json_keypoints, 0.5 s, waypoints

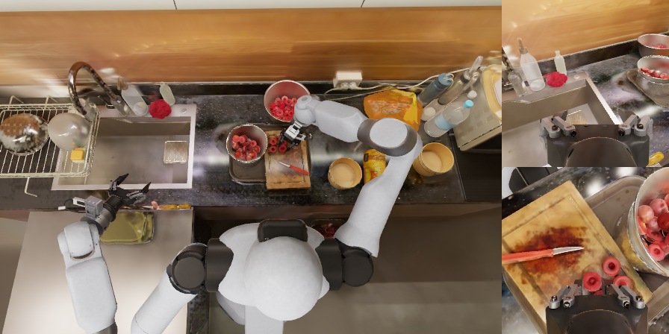R 487 -99 49, -12 22 -97, 56 82 12, 31. L 300 460 245, 76 -29 -58, -37 -93 -2, 90. Camera 14 58 1235, 31 -1 -95, -2 -100 0
{"right": {"points": [501.4, -126.1, 164.8, 472.4, -120.1, 45.7, 501.2, -78.4, 51.7]}, "left": {"points": [209.0, 494.3, 315.1, 280.3, 408.8, 244.1, 320.5, 511.0, 246.5]}}

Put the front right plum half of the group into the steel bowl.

{"right": {"points": [529.6, -143.2, 243.5, 499.5, -124.1, 126.7, 534.6, -94.4, 131.6]}}
